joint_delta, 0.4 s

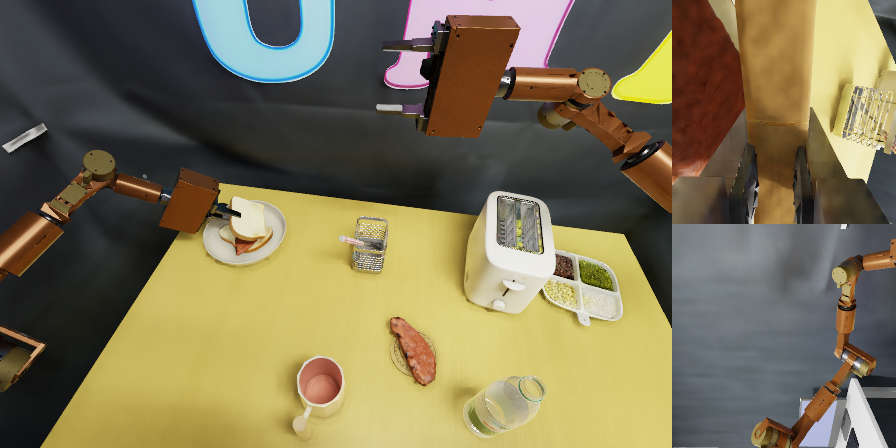R joints -13 46 58 -93 129 43 31, 757 -78 468, 9 100 0, 1 0 -100, 83. L joints 15 65 -67 -60 -85 69 -27, 830 254 94, 14 -80 -59, 10 -58 81, 8. Base. Head 0 50. Camera 295 -1 686, 65 0 -76, -1 -100 -1

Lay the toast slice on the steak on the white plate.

R500500500500500500500501 L505505498512496495513542 B500500500 E500500
